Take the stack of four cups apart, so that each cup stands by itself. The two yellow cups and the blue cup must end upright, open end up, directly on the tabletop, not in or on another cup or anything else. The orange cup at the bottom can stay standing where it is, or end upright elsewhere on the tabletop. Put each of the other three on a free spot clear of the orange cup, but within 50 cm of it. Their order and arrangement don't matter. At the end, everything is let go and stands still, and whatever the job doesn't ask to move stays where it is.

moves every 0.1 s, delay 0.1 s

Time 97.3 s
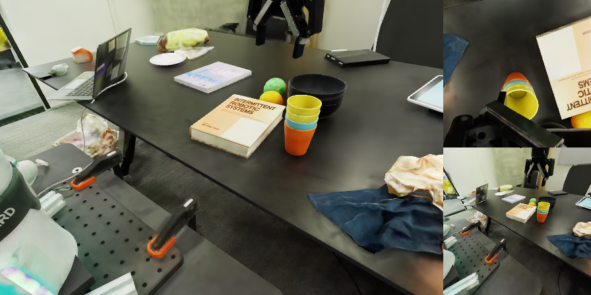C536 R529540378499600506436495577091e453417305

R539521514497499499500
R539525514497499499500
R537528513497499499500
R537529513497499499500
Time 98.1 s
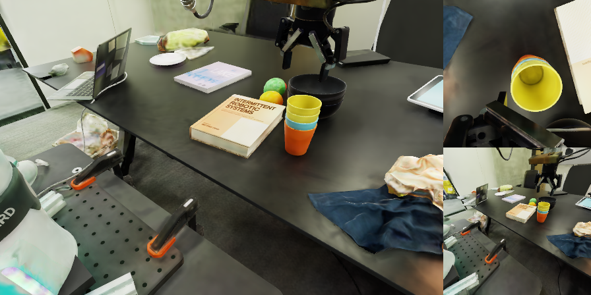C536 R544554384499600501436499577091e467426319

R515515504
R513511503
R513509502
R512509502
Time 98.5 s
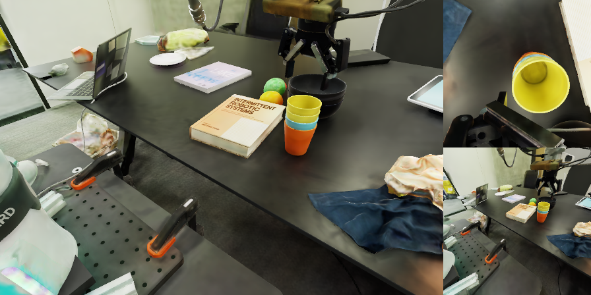C536 R546559385499600500436499577091e470429322

R512509501
R511509501
R510507501
R508504501
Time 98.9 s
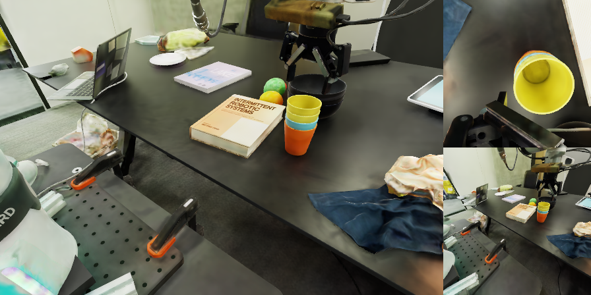C536 R547562385499600500436500577091e472430323

R508502501
R507501501
R507500501
R507500501
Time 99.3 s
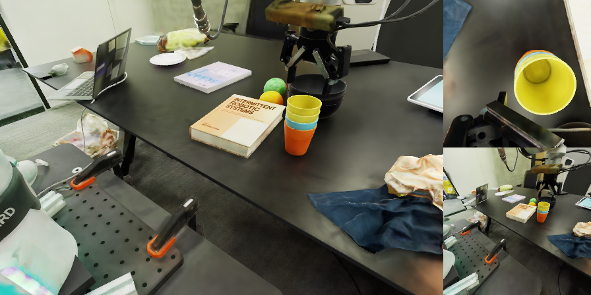C536 R548562385499600500436500577091e472431324

R506501501
R504501500
R502501500
hold
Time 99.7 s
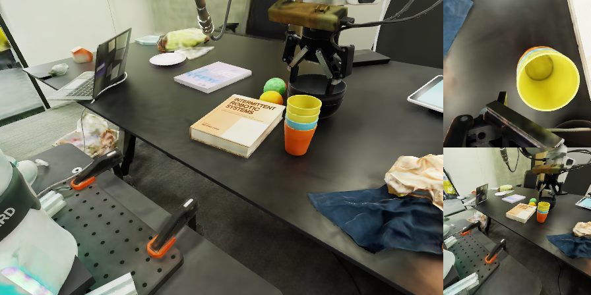C536 R549562385500600500435500576091e473431324

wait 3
R495507501
R492515502
R493514501
R494511500
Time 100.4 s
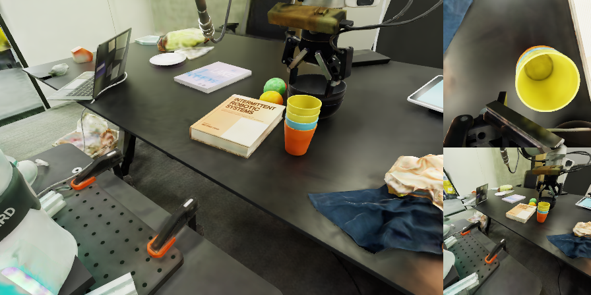C536 R549564386500600500435500576091e473432325

R495514498
R496517498
R496520498
R496521498
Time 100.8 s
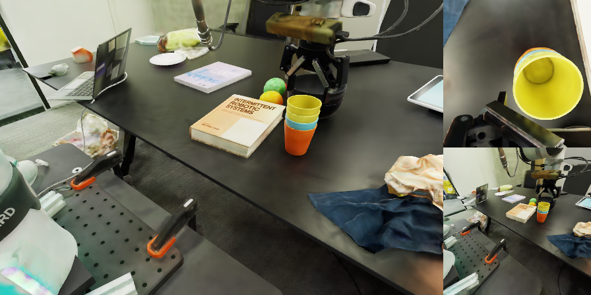C536 R549569386500600500434500575091e475434326

R496515498
R496508498
R496502499
R497499499
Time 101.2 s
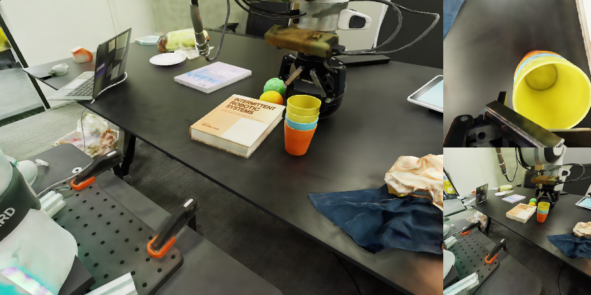C536 R548573386500600500434501575091e476436328

R497499499
R497499499
R497499499
R496499499
R496499499500501500460
R497498499500501500460
R497498499500501500460
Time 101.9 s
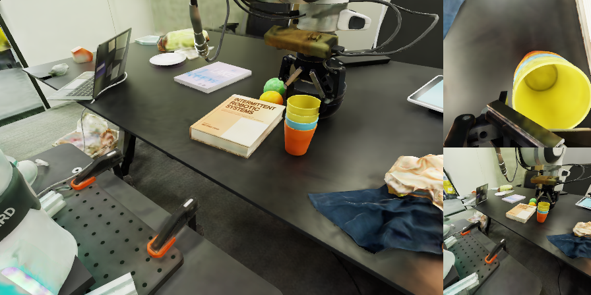C536 R548573386500600500434500575084e476436328

R498497499500500500460
R498498499500500500460
R498498500500500500460
R499498500
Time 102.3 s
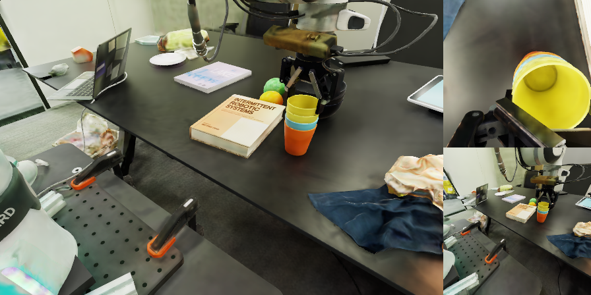C536 R548573386500600500435500576078e476435328

hold
hold
hold
R497494499
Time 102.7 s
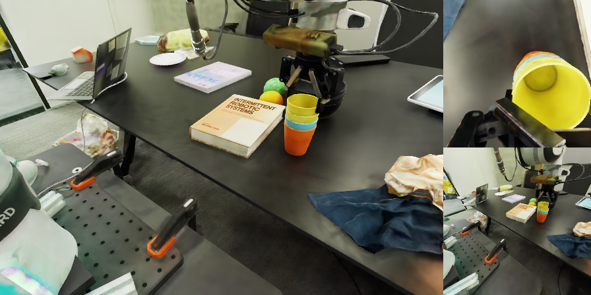C536 R548573386500600500435500576078e475435327

R495488497499500501490
R495473496
R494459495
R495450495
R497446495
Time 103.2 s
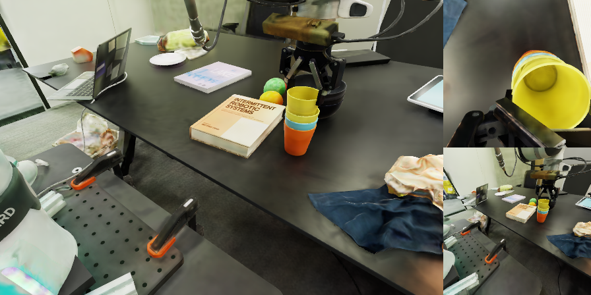C536 R547566386500600500435500576078e473432325

R498455496
R500465496499500500490
R501480496
R501492495
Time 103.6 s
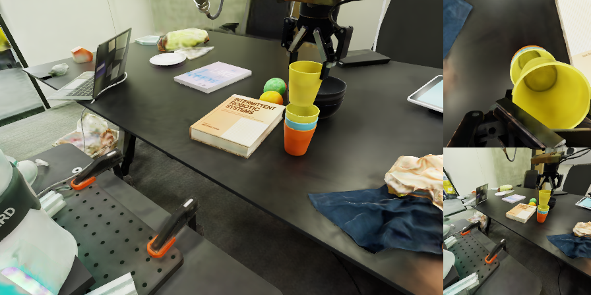C536 R547551387500600502435499576078e468427320

R501499495
R501502495
R502501495
R503501496
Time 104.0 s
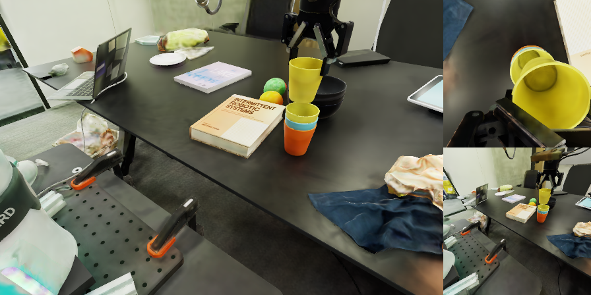C536 R546551386500600502435498576078e467426319

R503500497
R503500498
R503500500
R503500501
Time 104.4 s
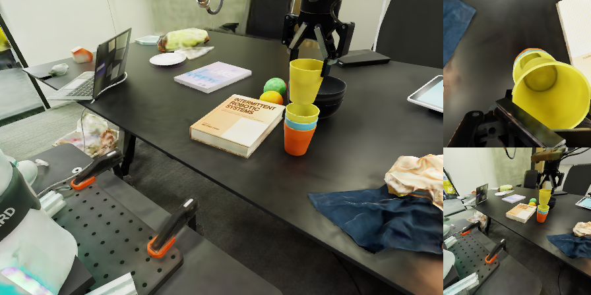C536 R546551385500600501435499576078e467426319

R503499502
R502500502
R502501501
R501502501
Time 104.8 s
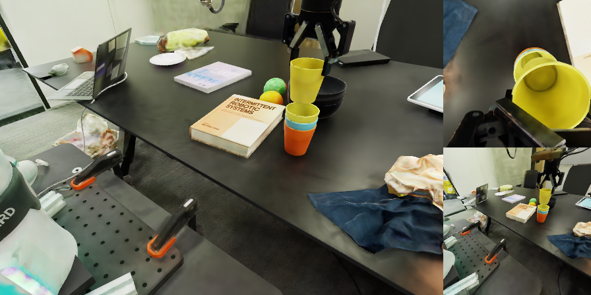C536 R546550385500600500435500576078e467426319

R501502501
R501502501
hold
hold
hold
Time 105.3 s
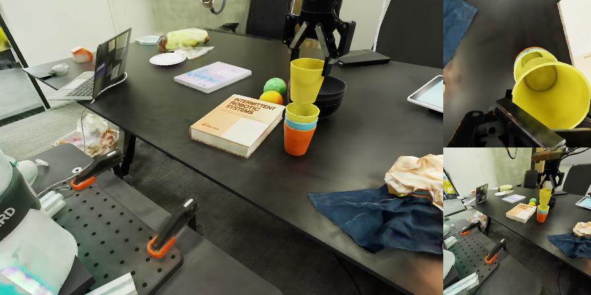C536 R547551385500600500435500576078e468426320

hold
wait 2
R514500501
R528500502500502500490
R542501503
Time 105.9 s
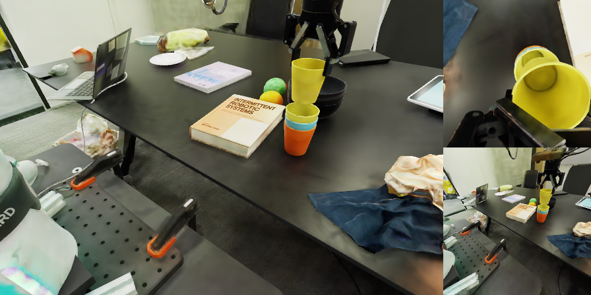C536 R548551385500600500435500576078e468427320

R549503504500503500490
R551505506
R550512507501502501490
R549517508501502502490
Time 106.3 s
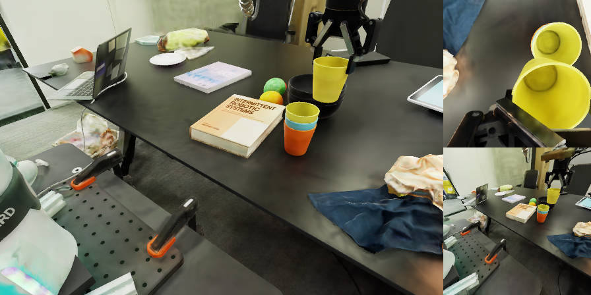C536 R561550386502600499439502579078e474432323

R548521509
R544529509502501502490
R539536509502501502490
R535540509502501502490
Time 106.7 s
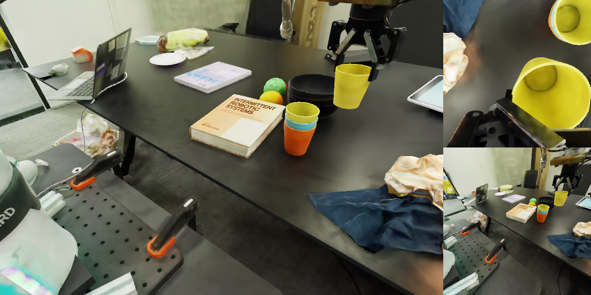C536 R574556386502600498442503581078e482441328

R528545509503501502490
R523547508503502502490
R520548507503502502490
R516549507504501501490
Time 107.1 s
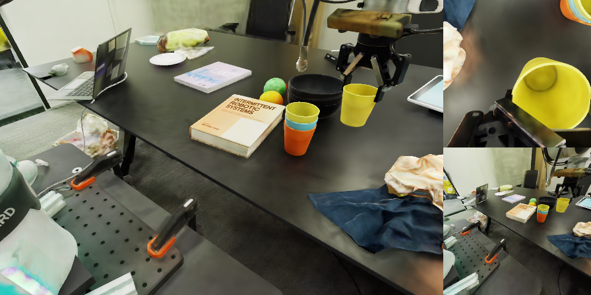C536 R581569387500600496444503583078e489452332

R514550508504501500490
R510539507504500500490
R508532507504500500490
R507526507505500500490
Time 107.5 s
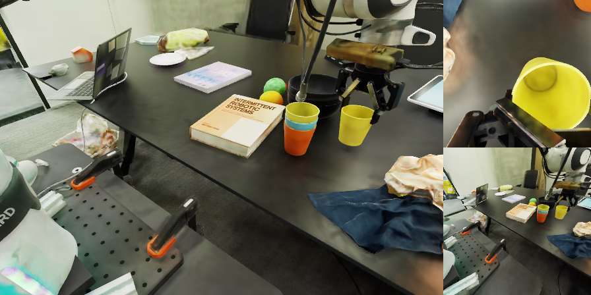C536 R583583387500600496444504583078e494461334

R506516507505500500490
R506509506505500500490
R505504506505500500490
R505501506505500500490
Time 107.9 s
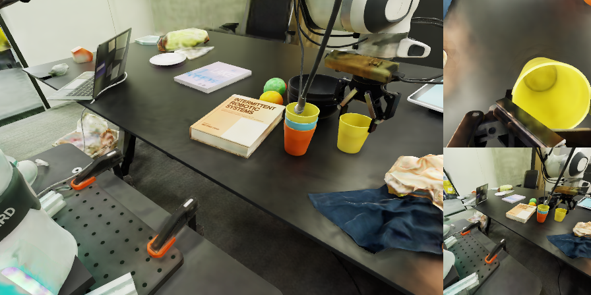C536 R583587387500600496444504583078e495464335

R504500505505500500514
R503501503504500500513
R501501502502499501513
R500500501501499501508
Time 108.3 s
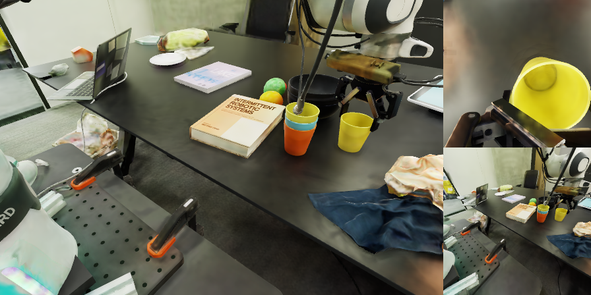C536 R585587388500600499445501584087e495465335

R499485501501498500500
R498471501500497500500
R487453499500496500500
R474438496499496501500
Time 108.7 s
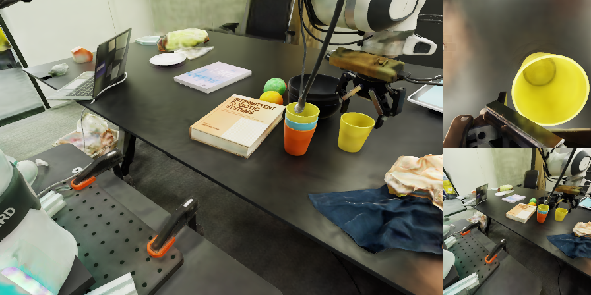C536 R586584390501600501443500582091e495463334

R456446491498496502500
R442460487497496502500
R433475483496495502500
R444486483496496501500
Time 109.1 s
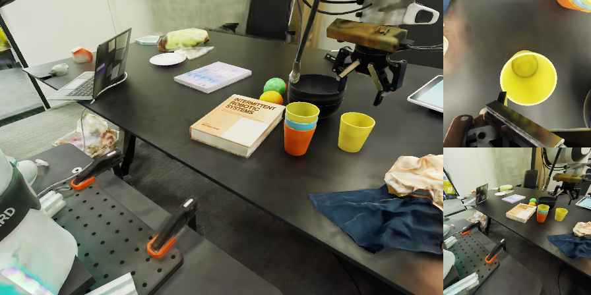C536 R579571392501600503441498580091e490453332

R446492482497496500500
R448495481497497500500
R448496481497497499500
R452495482497497499500
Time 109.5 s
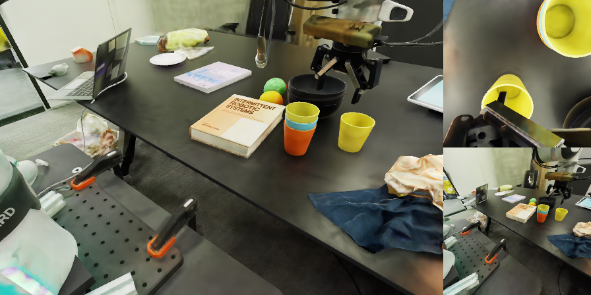C536 R566570391499600502438498578091e484444330

R457493484497498499500
R463492485
R469492485
R474493486498500498500
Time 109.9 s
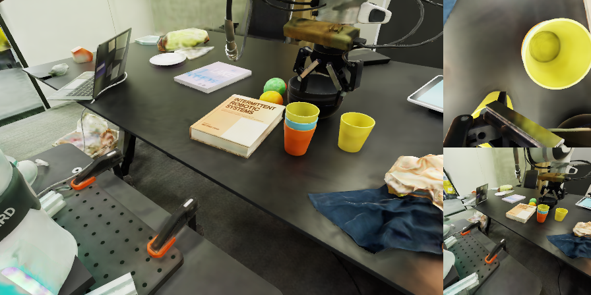C536 R556570389498600502435498576091e480439329

R477493487
R479494488
R480494488
R480494489
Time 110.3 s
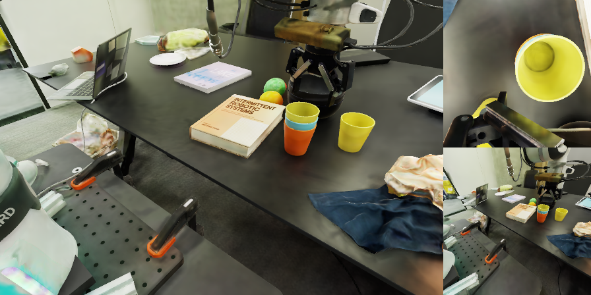C536 R552570389499600502434498575091e477437328

R481494489
R484494490
R487493490
R490493490
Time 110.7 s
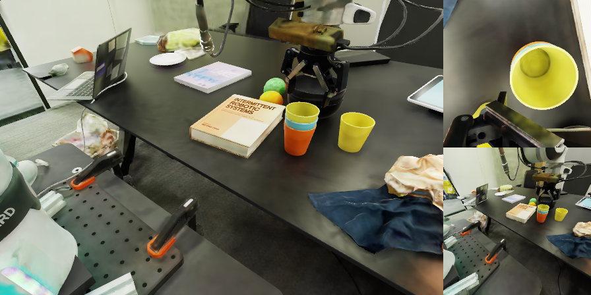C536 R549570388499600502434498575091e476436328

R491494490
R492494490
R492494490
R492494492
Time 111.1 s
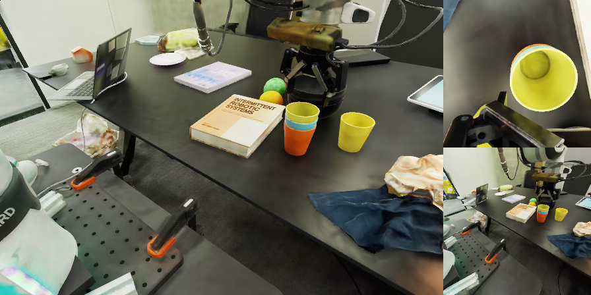C536 R549570387499600501434499575091e475435327

R494495494
R497497496
R500499497
R502501499
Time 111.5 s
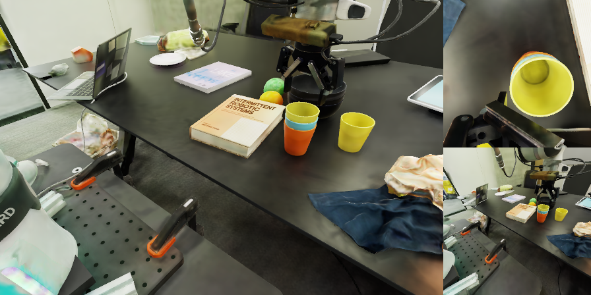C536 R546568386500600500435500576091e474433326

R503502500
R502502501
R502502502
R502502502
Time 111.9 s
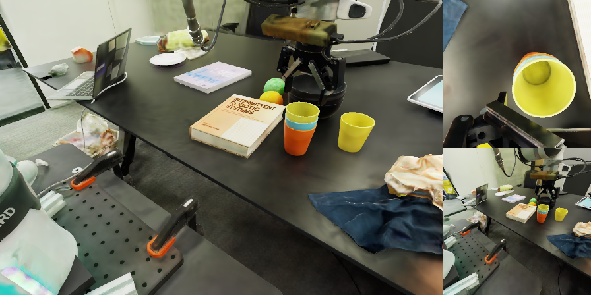C536 R547568385500600500435500576091e473433326

R502502502
R502502502
R502502502
R502502502
R502502502
R502502502
R502501502
R502501501
R501500501
hold
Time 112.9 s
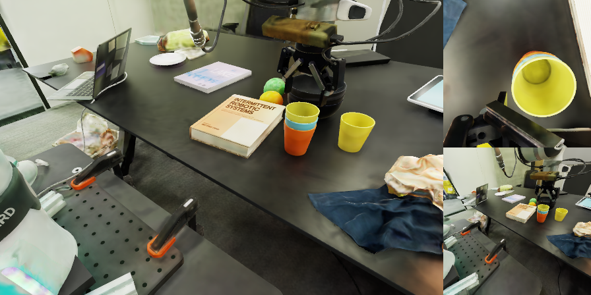C536 R547569386500600500435500576091e474433326

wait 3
R499509499
R500518499
R500525499
R500528500
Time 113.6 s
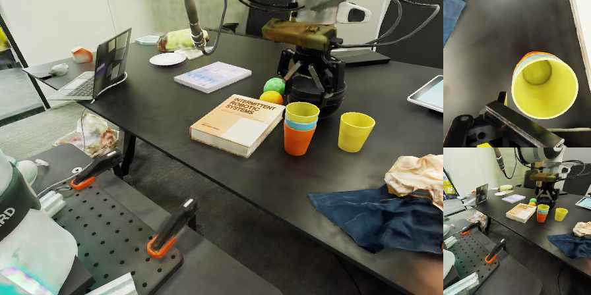C536 R547571386500600499435501576091e475434327

R501521501
R501512502
R501504502
R501499502
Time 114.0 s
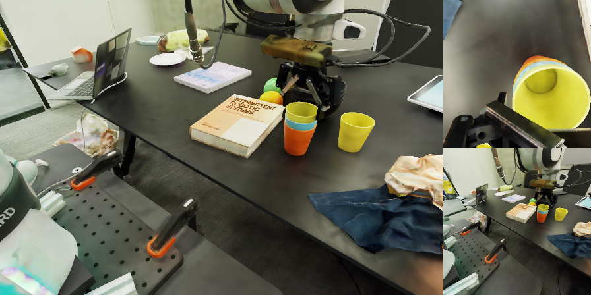C536 R547578385500600499435501576091e477437329

R500498502
hold
hold
hold
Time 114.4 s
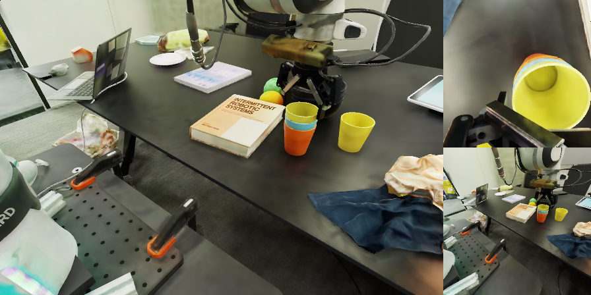C536 R548577385501600499435501576091e477437329

R498500500501499501460
R498500500501499501460
R499500500501499501460
R499500499500500500460
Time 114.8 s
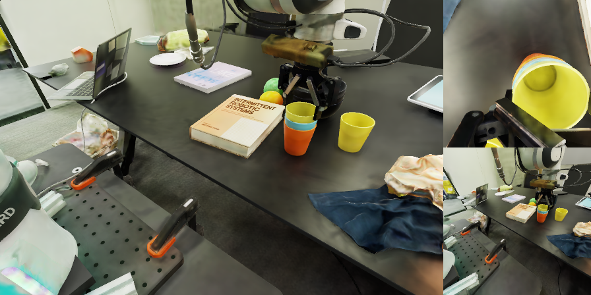C536 R547577386500600500435500576078e477437329

R499500499500500500460
R499500500500500500460
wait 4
R497493498
R495487496499500501490
R494471495
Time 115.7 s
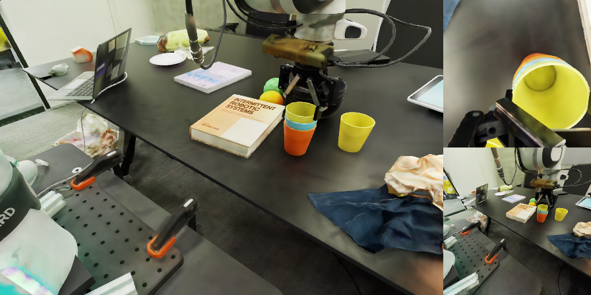C536 R547577386500600500435500576078e476436329

R493457494
R493446493
R494442493
R495450493
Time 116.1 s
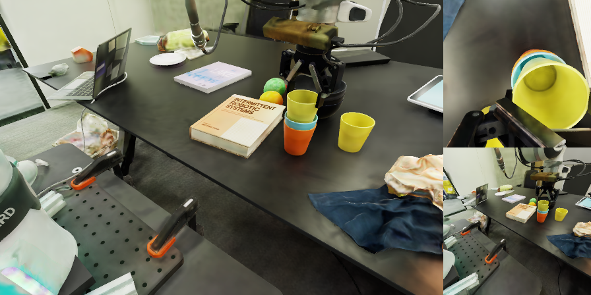C536 R547567387500600501435499576078e474433326

R496460493498500500490
R497476492
R497488491
R497496491
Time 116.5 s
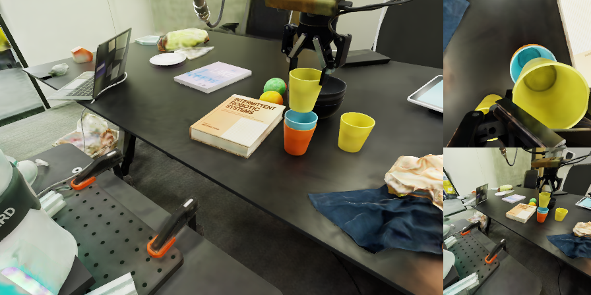C536 R547556387500600502435498576078e470428322

R498498491
R498498491
R499497492
R499496493
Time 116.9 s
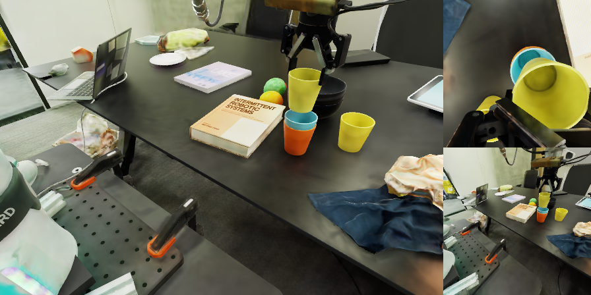C536 R547556386499600501434499575078e469428321

R499496495
R499497498
R499498500
hold
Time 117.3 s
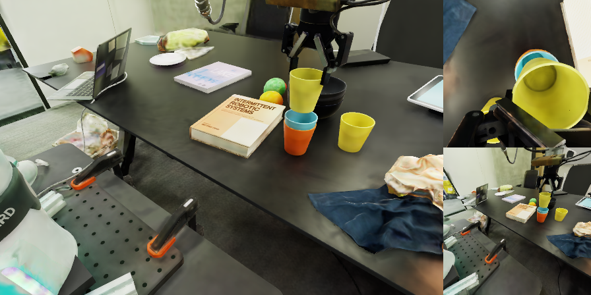C536 R547555385500600499434500575078e469428321

hold
hold
hold
hold
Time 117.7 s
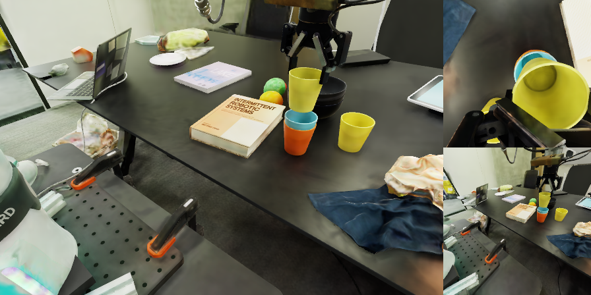C536 R546555385500600499435500576078e468427321

R491501488
R482501476501501500490
R483500478
R480500473
R477501470502501498490
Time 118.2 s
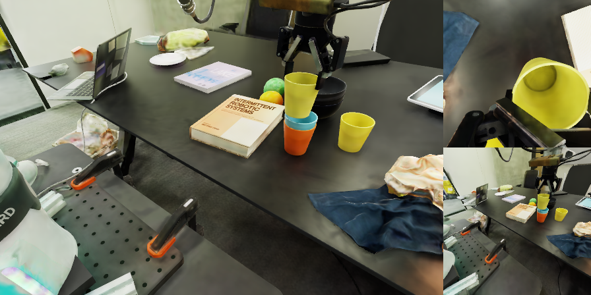C536 R542556379498600498436500577078e466425318

R474503465502501498490
R480502474
R480508475502501498490
R481514475502502498490
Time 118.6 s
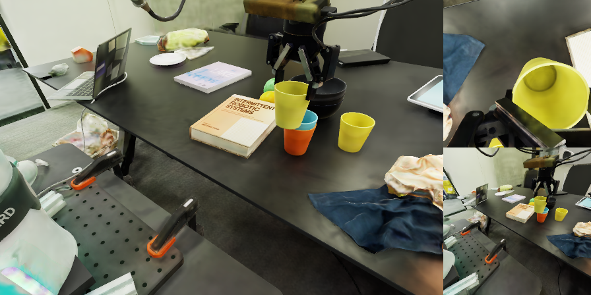C536 R535558370498600498436500577078e463422314

R479521471502502498490
R485517478502501498490
R489523482502501498490
R493529486502501498490
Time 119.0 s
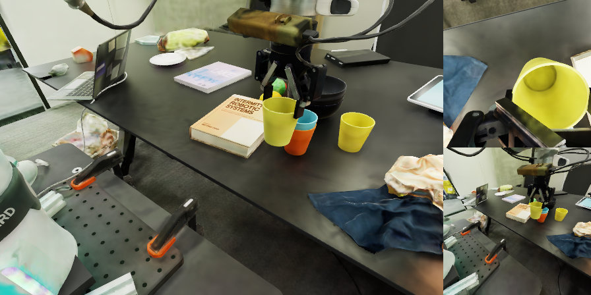C536 R529564363498600498438500578078e461420311

R494537486502502498490
R498532490502502498490
R501537495
R504542499
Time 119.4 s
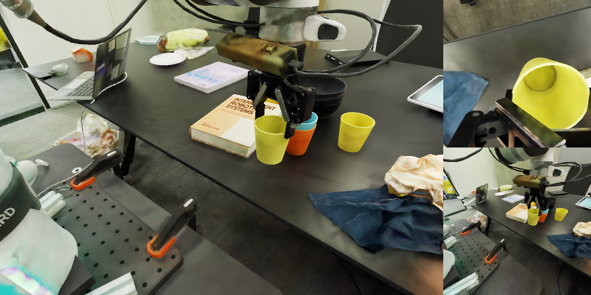C536 R525573357499600498438501579078e463422314

R505539502
R506538504
R507535505
R508525507
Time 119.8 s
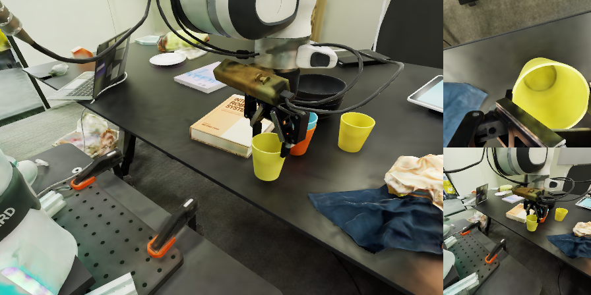C536 R523583356500600498439502579078e468426318

R510516508
R511509508
R511505508
R510503508503500500514
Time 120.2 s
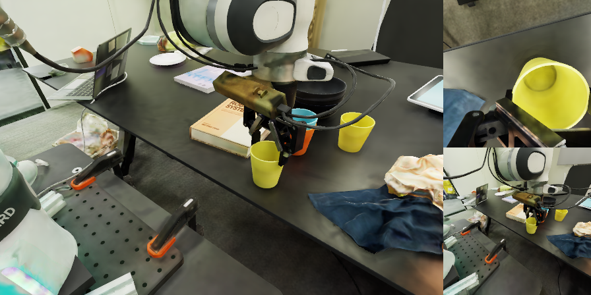C536 R524586356500600498440502580078e470428320

R509503508502500500513
R508503506502499500513
R505503504501499500508
R502490502
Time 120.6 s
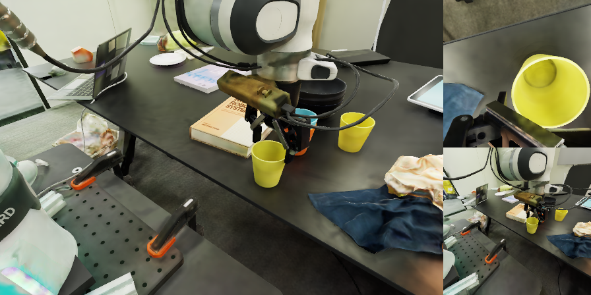C536 R526586358500600500440500580091e471428320

R501477501500499500500
R507463510500498500500
R512451518
R518457526499497500500
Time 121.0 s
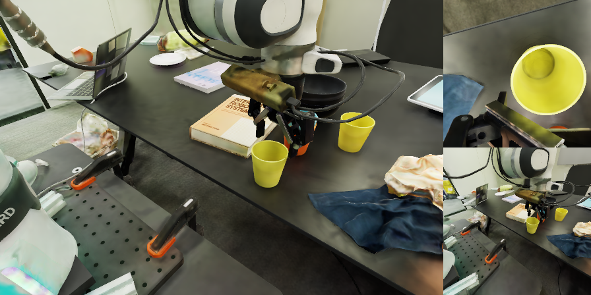C536 R529581361500600501439499579091e470427319

R521469531499496500500
R522483531498496501500
R523494532497497501500
R523501532497497501500
